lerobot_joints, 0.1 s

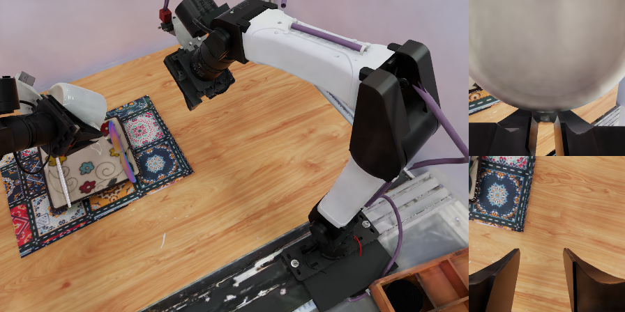R joints 18 84 76 -45 -2 5, 342 -187 197, 56 21 -80, 26 -96 -8, 49. L joints -27 97 75 -20 15 -43, 374 36 176, 51 -56 -65, -3 -77 64, 15. Camera -147 -38 721, 51 -23 -83, -46 -89 -4
{"right_j1.pos": 17.8, "right_j2.pos": 83.9, "right_j3.pos": 75.8, "right_j4.pos": -44.7, "right_j5.pos": -1.8, "right_j6.pos": 4.6, "right_grip.pos": 57, "left_j1.pos": -27.4, "left_j2.pos": 97.4, "left_j3.pos": 75.0, "left_j4.pos": -20.0, "left_j5.pos": 15.0, "left_j6.pos": -43.3, "left_grip.pos": 17}

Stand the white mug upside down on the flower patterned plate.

{"right_j1.pos": 18.2, "right_j2.pos": 83.5, "right_j3.pos": 75.0, "right_j4.pos": -46.7, "right_j5.pos": 2.1, "right_j6.pos": 2.4, "right_grip.pos": 58, "left_j1.pos": -30.3, "left_j2.pos": 105.3, "left_j3.pos": 84.3, "left_j4.pos": -37.7, "left_j5.pos": -1.6, "left_j6.pos": -34.8, "left_grip.pos": 0}
